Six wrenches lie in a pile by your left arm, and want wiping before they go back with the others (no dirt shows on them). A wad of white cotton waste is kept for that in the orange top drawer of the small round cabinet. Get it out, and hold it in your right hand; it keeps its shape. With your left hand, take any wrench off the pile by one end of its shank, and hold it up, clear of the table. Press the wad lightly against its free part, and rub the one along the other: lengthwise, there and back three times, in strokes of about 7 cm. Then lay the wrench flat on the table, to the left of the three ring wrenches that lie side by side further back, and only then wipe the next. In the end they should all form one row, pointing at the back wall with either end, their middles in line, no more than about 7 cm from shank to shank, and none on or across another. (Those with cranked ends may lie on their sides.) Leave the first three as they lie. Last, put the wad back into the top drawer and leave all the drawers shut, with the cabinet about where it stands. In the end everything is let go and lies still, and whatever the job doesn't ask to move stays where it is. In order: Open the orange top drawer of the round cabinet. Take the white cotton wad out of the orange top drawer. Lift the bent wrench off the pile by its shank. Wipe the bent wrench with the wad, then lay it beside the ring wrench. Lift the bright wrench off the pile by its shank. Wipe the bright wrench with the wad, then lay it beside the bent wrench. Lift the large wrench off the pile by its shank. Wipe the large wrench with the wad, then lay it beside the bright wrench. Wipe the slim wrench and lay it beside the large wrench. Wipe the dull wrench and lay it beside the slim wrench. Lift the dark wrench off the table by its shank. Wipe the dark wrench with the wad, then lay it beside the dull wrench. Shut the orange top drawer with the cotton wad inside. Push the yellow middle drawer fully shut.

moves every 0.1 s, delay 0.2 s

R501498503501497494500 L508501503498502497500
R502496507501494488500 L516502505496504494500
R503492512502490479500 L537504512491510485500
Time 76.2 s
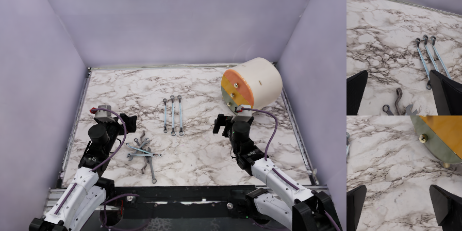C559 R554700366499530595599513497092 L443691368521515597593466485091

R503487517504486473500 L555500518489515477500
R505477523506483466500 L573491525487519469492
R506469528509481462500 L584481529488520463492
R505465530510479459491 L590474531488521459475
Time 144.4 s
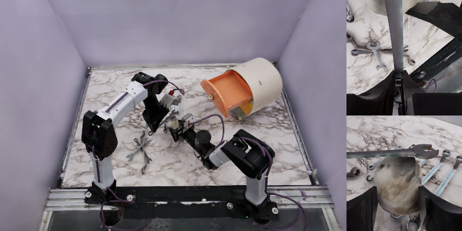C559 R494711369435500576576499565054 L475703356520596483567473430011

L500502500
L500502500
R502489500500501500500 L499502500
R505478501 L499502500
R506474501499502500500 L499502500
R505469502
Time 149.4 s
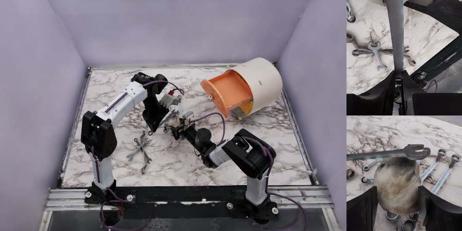C559 R495710371437499578578499563054 L475704356520597484567474430011

R505501497
R504501498
R503499499
R501497500
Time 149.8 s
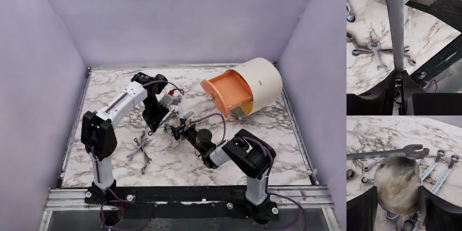C559 R496711371437500578578499563054 L475704356520597483567474430011

R501496501
R501496501
R500496500
R500496500
R500496500
R500498500
hold
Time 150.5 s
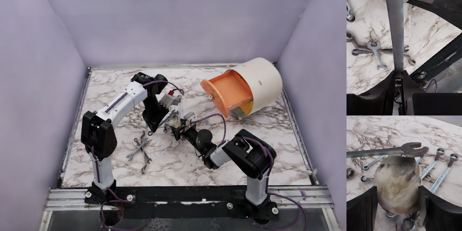C559 R496710371437500578578499563054 L475704356520597483567474430011

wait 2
R507502499 L497503506501496501490
R513502497 L494506512503492501490
R529500489498499498500 L482515524505482504490
R541494482497497497500 L471523536508473506490
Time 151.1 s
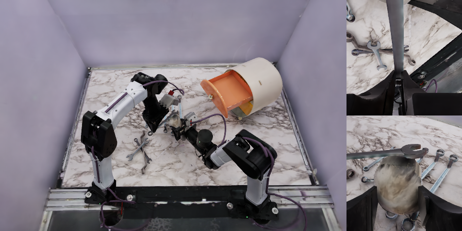C559 R498711370438500578578499562054 L474704356520597483568474431011

R548484470494494494500 L460528547511464509490
R546479461489490490500 L456530553513460511490
R537486459486488487500 L456529555513458513490
R530501459482487484500 L456529556512458514490
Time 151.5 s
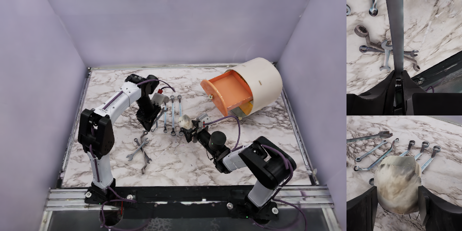C559 R514702365439501579579499561054 L463712363516598489586481453011

R519527466479488483500 L462532551509462514490
R512545472476489483500 L465535545506466513490
R504542482480491487500 L477539535503477510490
R500530488486493491500 L487540527502485507490
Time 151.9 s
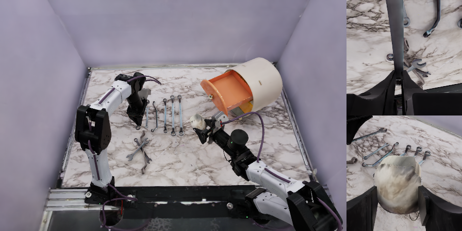C559 R523694356434509575575496566054 L451721375506600498599493487011

R497516494492495495500 L494535521503492505490
R496507497495496497500 L496530516503496503490
R496503499497497498500 L495521511503497503490
R496501500498497499500 L494515508503498503490
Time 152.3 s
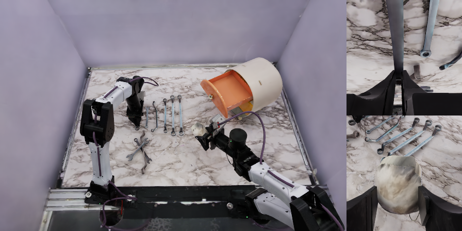C559 R524701353433521571572498569054 L449732379503600496600497498011

R496500501 L494510507503498503490
R497500501 L494508507502498503490
R498502501 L494506508503498503490
R500503501 L495505508503498503490
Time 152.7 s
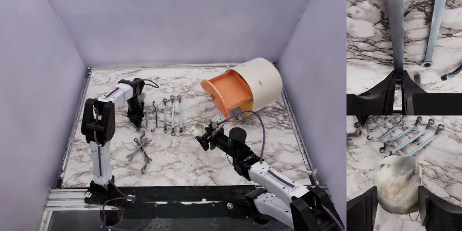C559 R523701353431522569571498571054 L449734379503600496600497498011

R500502501 L495505508503498503490
L494505508502498503490
L495504507502499503490
L495504505
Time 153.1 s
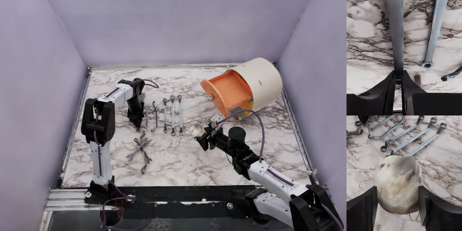C559 R522702353431524568570499571054 L449734379502600497600498499011

L497501504
L499498503
L500498502
L501498501
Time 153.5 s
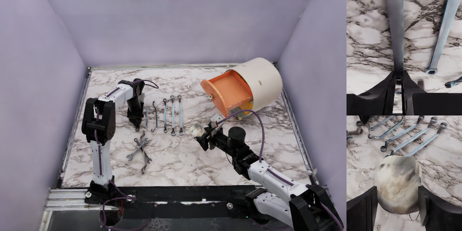C559 R522702353431524568570499571054 L448736380500600497600500500011

L501498501
L501498501
L501498501
L501498501
L501498502
L501498502
L501498502
L501498502501500500518
L501498502501500500519
L501498502501500500517
hold
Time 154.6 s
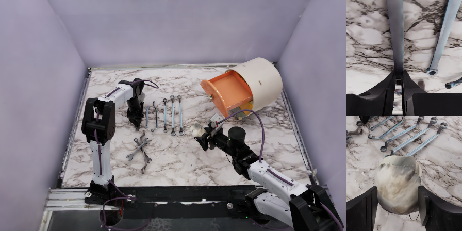C559 R522702353431524568570499571054 L448736380500600498600500500026

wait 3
L500493499
L500486499
L500469496500501500500
L499455492500503500500
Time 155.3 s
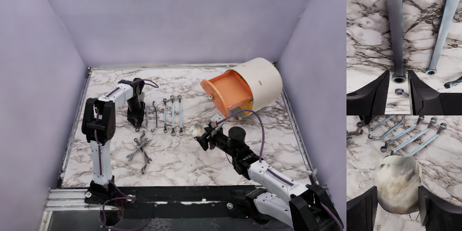C559 R522701353431523568570499571054 L448735381500600499600500500029

L498453476501510499500
L498456462503517498500
L497472443504528497500
L497489430503536497500
